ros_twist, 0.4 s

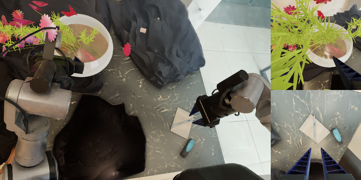R 325 -298 121, 0 0 -100, -98 -21 0, 30. L 540 221 221, 80 -12 -58, -14 -99 1, 103. Camera 161 196 851, 35 -31 -88, -12 -95 29

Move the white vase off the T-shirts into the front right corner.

right_twist: {linear: {x: 0.015, y: -0.024, z: -0.125}, angular: {x: 0.00, y: -0.01, z: 0.00}}
right_gripper: {position: 0.028}
left_twist: {linear: {x: 0.000, y: 0.000, z: 0.000}, angular: {x: 0.00, y: 0.00, z: 0.00}}
left_gripper: {position: 0.103}
